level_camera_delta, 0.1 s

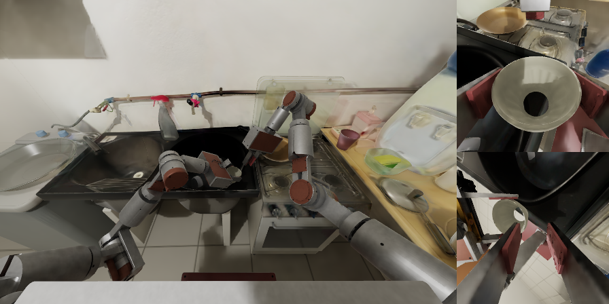R 86 483 480, -46 86 -21, 78 51 36, 29. L 25 523 452, 71 61 35, 43 1 -90, 67. Base. Camera 666, 0 66 75, 100 0 0

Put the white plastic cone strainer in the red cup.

R500500500500500500501 L500500500500500500494 B510500498
